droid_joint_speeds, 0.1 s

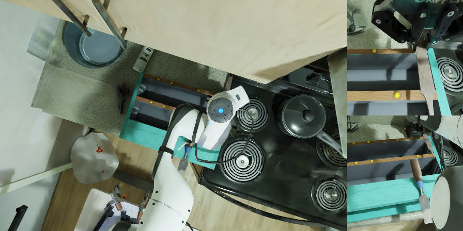R joints -5 34 -6 -82 -5 131 -10, 768 -147 214, 25 -15 -96, 5 -98 17, 22. Camera 597 6 1172, 4 2 -100, 35 -94 0

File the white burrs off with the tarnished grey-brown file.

[0.00, 0.01, 0.00, 0.01, -0.01, -0.03, -0.01, 1.00]
